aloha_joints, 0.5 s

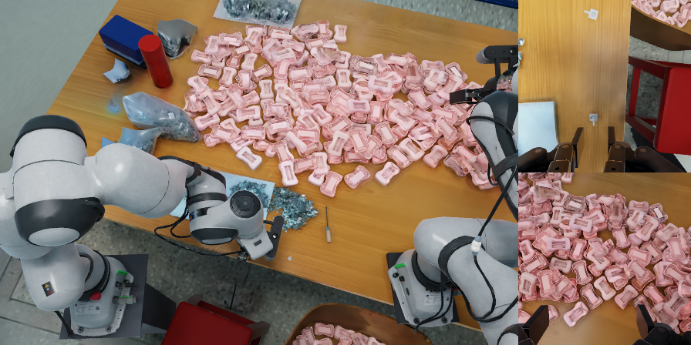R joints -5 -63 -6 -159 -1 123 -10, 348 -530 407, 47 1 -88, 1 -100 0, 90. L joints -65 12 -12 -147 6 158 23, 89 38 39, -1 0 -100, -96 27 1, 28. Camera -227 12 1225, 43 -1 -90, -3 -100 0
[-1.136, 0.210, -0.212, -2.569, 0.110, 2.760, 0.396, 0.32, -0.088, -1.101, -0.104, -2.771, -0.010, 2.144, -0.172, 1.00]

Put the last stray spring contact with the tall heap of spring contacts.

[-1.173, 0.303, -0.174, -2.522, 0.183, 2.807, 0.321, 0.32, -0.088, -1.101, -0.104, -2.771, -0.010, 2.144, -0.172, 1.00]
